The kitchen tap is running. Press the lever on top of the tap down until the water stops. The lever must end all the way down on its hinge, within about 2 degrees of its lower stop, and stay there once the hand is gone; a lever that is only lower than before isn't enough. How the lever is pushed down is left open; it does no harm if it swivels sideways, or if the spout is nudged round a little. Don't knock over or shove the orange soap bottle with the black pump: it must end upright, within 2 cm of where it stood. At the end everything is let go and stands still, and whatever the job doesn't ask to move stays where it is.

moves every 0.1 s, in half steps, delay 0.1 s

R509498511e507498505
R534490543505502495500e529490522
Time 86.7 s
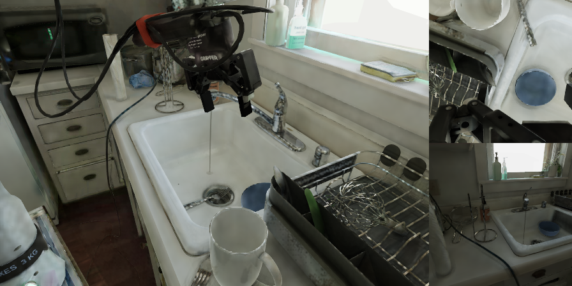C533 R502554356523597489431524568084e378482318

R572482595510502489500e560482549
R611476659518502484500e598476578
R642482716525504483500e637478606
R614494669518504488500e617484589
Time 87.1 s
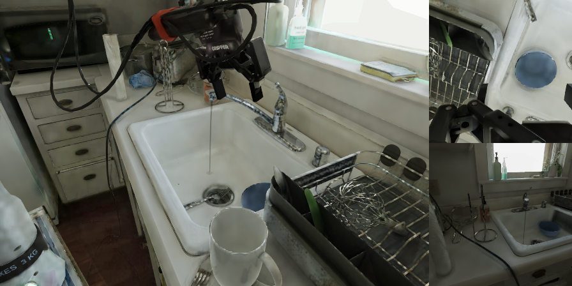C533 R513550374531595496433525570084e385480324

R622508695523504491500e635496602
R628518728531504492500e646510609
R600512680527504494500e615512585
R599526702531506496500e626526592
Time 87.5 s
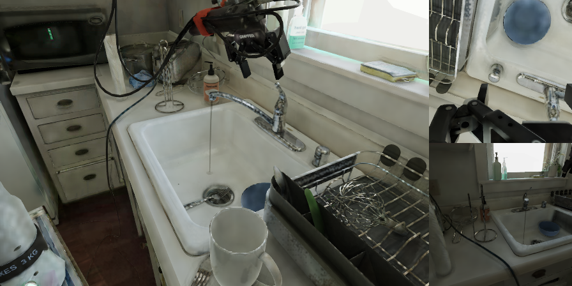C533 R528552404536593508434519573084e401480337

R595534713537506497500e628540593
R588538726540508500500e628550595
R575540702538508503500e617554585
R560532646530506504500e590546563
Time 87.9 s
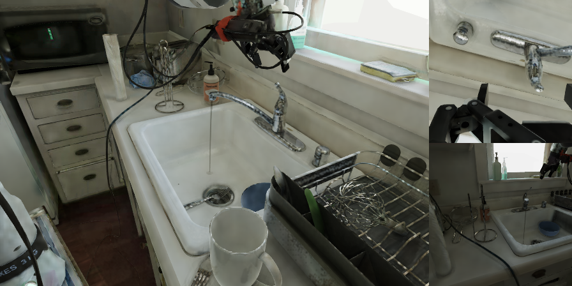C533 R537558435538590524435507576084e416484349

R545516583520506503500e557532538
R531500539512504502500
R518490515506504501500
R509488509
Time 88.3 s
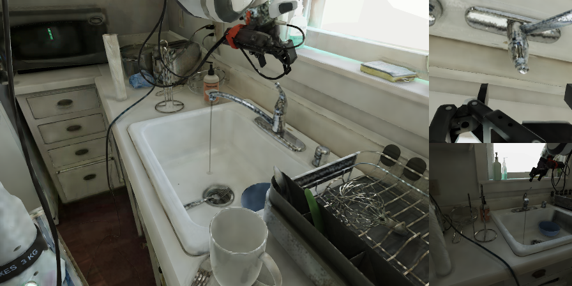C533 R542561445537588529436501577084e424488354

R505492507
R503496505
R503498505
hold
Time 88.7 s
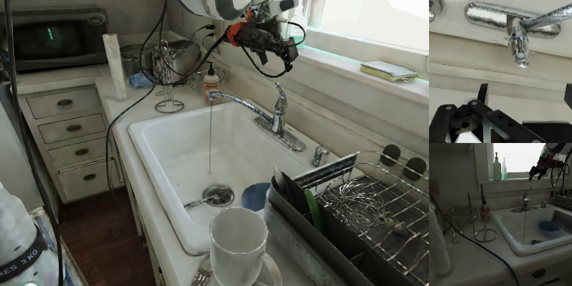C533 R543560445538588530437501578084e425488355

hold
hold
hold
hold
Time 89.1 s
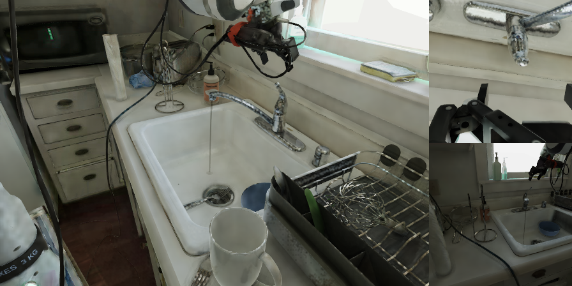C533 R543560446537588530437500578084e425488355

hold
hold
hold
hold
hold
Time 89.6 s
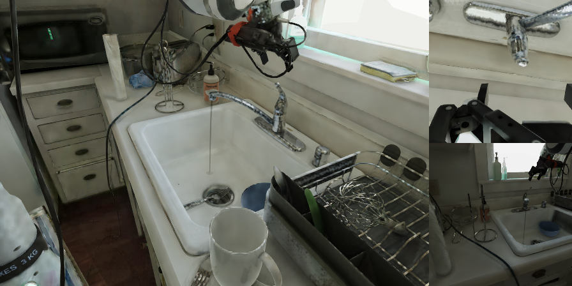C533 R543560446537588530437500578084e425488355

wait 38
R505508507502498498460
R512514514502496498460
R521524523505492497460
R530534534507490493460
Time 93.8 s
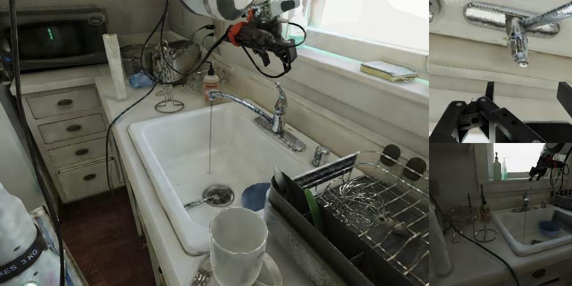C533 R543561446536588530437500577061e426489355

R539544542507488491460
R542548544509488491460
R541550542509488491460
R539546538507488491468
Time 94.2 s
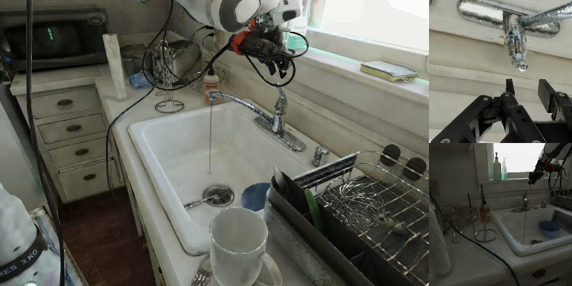C533 R545567450537587534433499574021e429491357

R531540526507492493478
R520534515505494493488
R508526503505496495500
R497522494505498495500
